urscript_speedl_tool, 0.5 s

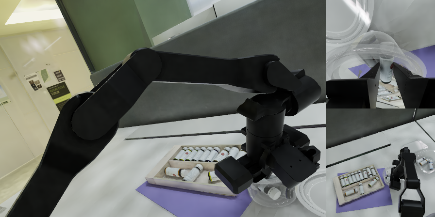R 96 315 377, -14 94 30, -93 -2 -36, 21. Camera 359, -10 25 96, 93 37 0

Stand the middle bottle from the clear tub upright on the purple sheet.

speedl(in_tool([-0.057, 0.025, -0.094, 0.19, 0.02, -0.41]), a=5)
rq_move(206)
